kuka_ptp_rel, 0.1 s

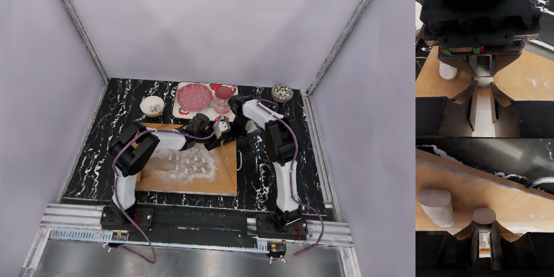R joints 23 129 99 -64 -11 88, 355 -78 39, -11 17 -98, -91 -42 3, 18. L joints -40 114 62 14 23 17, 343 -51 48, 31 -77 -56, -93 -38 0, 18. Camera -162 1 934, 51 0 -86, 4 -100 2

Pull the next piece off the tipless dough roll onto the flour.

R: PTP_REL {A1 -0.40, A2 0.05, A3 0.23, A4 -0.23, A5 1.06, A6 -0.36}
R: GRIP(0.0)
L: PTP_REL {A1 1.33, A2 -2.76, A3 -1.94, A4 -2.17, A5 1.35, A6 1.27}
L: GRIP(0.0)
